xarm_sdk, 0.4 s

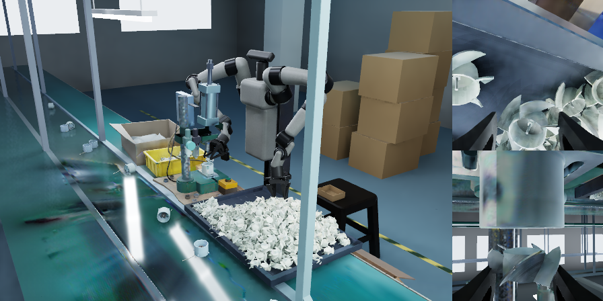R 334 36 144, 84 22 -49, -25 97 0, 41. L 218 419 49, 16 37 -92, -45 85 27, 43. Camera 1281 1545 823, -54 -77 -34, -82 57 0
right.set_servo_cartesian([333.7, 36.5, 143.7, 179.6, 60.7, -166.0])
right.set_gripper_position(386)
left.set_servo_cartesian([218.0, 418.9, 49.1, 163.7, 17.6, -157.1])
left.set_gripper_position(408)

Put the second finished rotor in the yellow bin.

right.set_servo_cartesian([297.4, -18.0, 150.9, 180.1, 54.3, -169.5])
right.set_gripper_position(339)
left.set_servo_cartesian([234.2, 396.6, 67.4, 169.9, 13.1, -146.6])
left.set_gripper_position(369)
